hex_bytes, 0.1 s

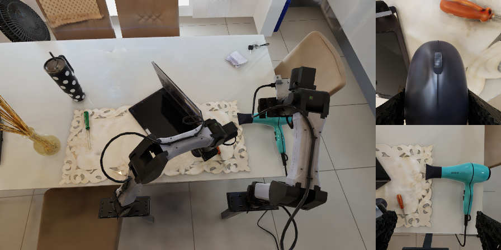R 313 682 415, -2 89 45, 100 0 6, 94. L 65 907 347, -16 97 20, 52 25 -81, 66. Camera 996, 1 89 45, 100 -1 0

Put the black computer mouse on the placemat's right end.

80080080080080080000094086A85B7EE87D674567
